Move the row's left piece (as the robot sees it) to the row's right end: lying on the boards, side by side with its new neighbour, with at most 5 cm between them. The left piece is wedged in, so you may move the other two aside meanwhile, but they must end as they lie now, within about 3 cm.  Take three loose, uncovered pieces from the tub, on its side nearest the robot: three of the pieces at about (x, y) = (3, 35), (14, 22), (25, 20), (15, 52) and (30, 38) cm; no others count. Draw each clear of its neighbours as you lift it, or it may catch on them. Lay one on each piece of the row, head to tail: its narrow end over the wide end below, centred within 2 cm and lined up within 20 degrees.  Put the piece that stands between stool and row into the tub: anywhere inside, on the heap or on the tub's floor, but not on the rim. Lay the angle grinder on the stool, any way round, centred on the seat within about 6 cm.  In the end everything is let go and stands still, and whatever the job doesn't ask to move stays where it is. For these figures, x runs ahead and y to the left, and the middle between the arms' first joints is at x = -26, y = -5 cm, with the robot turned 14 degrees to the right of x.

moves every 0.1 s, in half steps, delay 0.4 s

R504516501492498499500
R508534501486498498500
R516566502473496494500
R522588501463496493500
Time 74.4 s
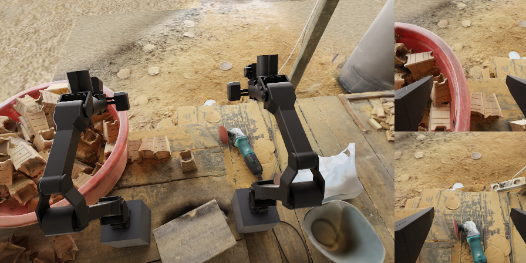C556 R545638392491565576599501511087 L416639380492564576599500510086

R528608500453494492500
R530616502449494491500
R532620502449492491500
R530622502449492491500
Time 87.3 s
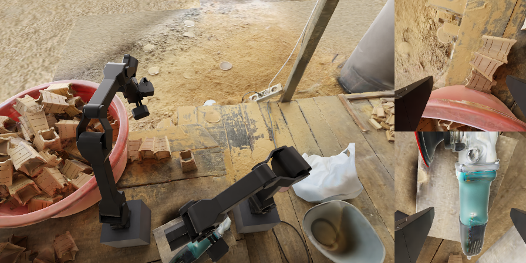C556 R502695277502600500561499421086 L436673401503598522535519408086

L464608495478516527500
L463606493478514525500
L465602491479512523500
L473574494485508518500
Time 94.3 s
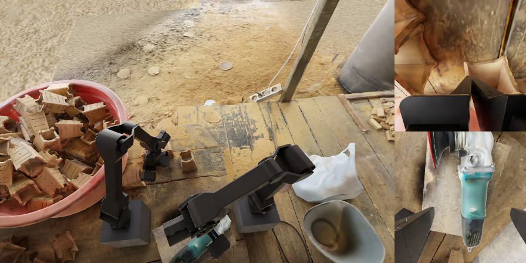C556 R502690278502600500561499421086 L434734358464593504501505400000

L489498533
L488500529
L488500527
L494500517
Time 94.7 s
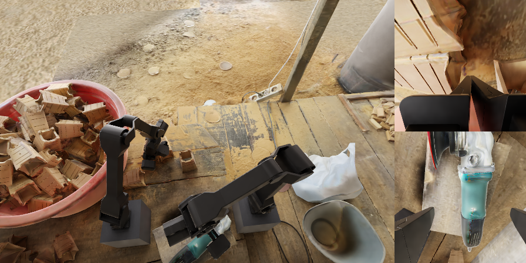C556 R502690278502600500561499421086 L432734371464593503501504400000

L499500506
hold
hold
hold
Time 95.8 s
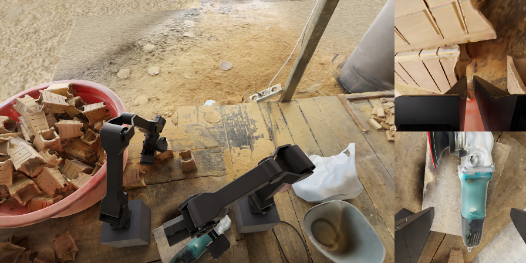C556 R502690278502600500561499421086 L430734376464593503501504400008

L545384480502468468507
L543386478502466468500
L526390475506460471500
L506394471507456475500
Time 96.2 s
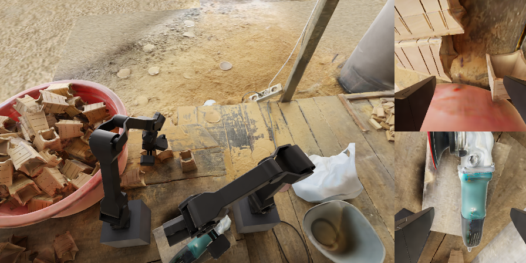C556 R502690278502600500561499421086 L435720369473596501511504401084

L478402467509448481500
L457406462510444487500
L433412459511438493500
L421416455511434495500
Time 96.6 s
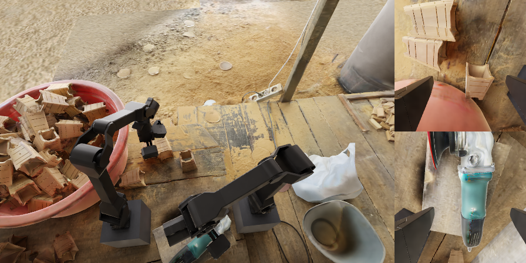C556 R502690278502600500561499421086 L442697364493600499537502407085

L413428456511430495500
L409436457510428497500
L407454459506428497500
L402466461505426497500
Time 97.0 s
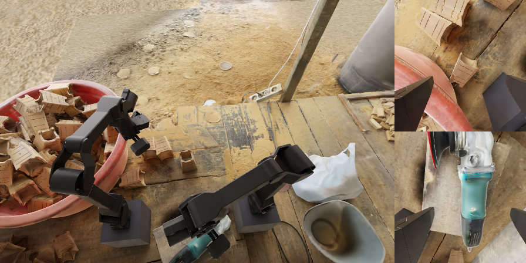C556 R502690278502600500561499421086 L432679356500600505571504430085

L398486462501422496500
L394496465501422496500
L392506465499422494500
L391510467499420494500
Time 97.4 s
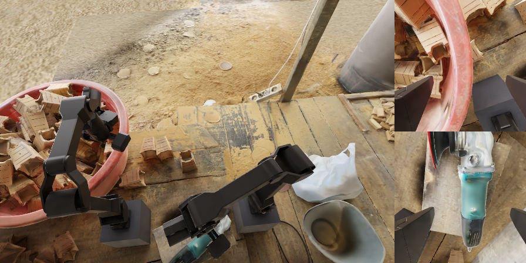C556 R502690278502600500561499421086 L413667348497599510596505473085

L399520468497424495500
L409528472497428495500
L427546476499438496500
L440562482499444496500
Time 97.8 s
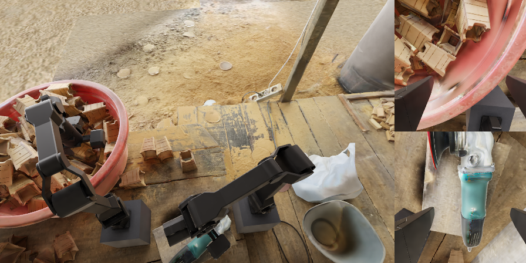C556 R502690278502600500561499421086 L392667340495600508596502527085

L463586487498454498500
L477600491498460498500
L487606492498466498500
L489602492498468498500
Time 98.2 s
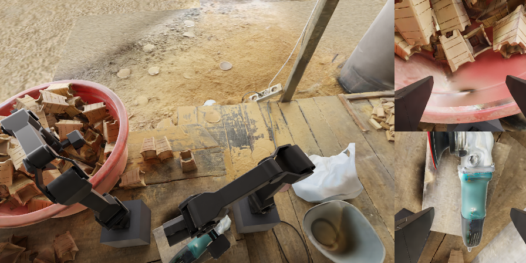C556 R502690278502600500561499421086 L376672335496600504576501565085

L493576495498478498500
L494552499500486500500
L498524500500494500500
L500508498
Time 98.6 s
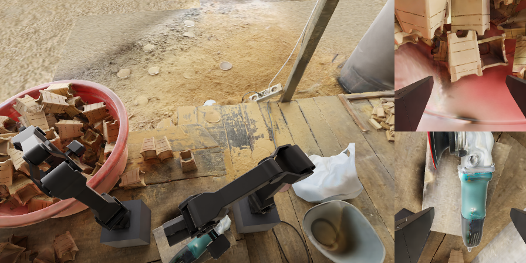C556 R502690278502600500561499421086 L371694333497600501552501586085

hold
hold
hold
hold
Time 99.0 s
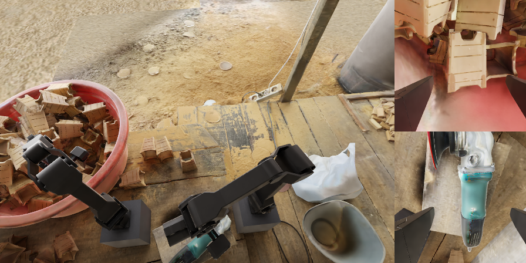C556 R502690278502600500561499421086 L370703332497600501544501590085

L497524504
L493548505
L493566505
L491572505
L496564501
